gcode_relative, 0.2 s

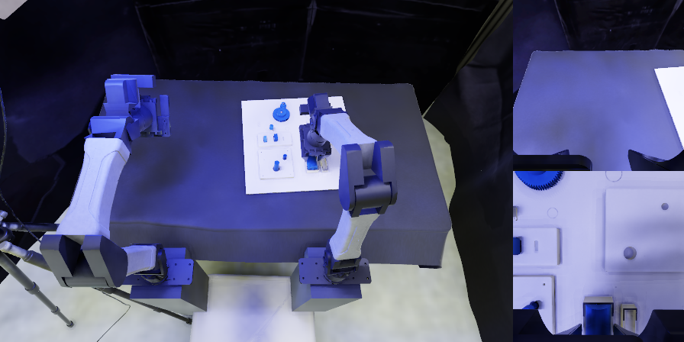R 348 -213 40, 30 1 -96, 5 -100 1, 39. L 340 247 227, 74 0 -67, -2 -100 -2, 73. Camera -162 -27 917, 47 0 -88, -1 -100 0

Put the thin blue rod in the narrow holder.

T1 G91 G1 X0.5 Y-21.9 Z29.4 A-0.2 B-3.1 C0.3 S43.4
